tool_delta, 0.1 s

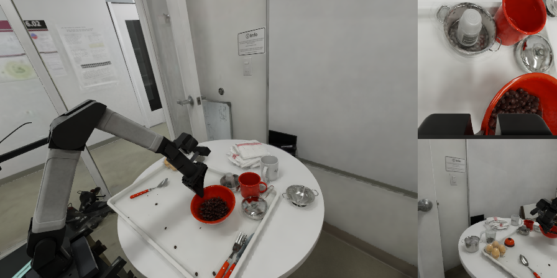R -105 485 521, 51 86 6, 59 -30 -75, 3. Camera 575, -6 44 90, 99 15 0

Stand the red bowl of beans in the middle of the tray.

R507504492498502501497
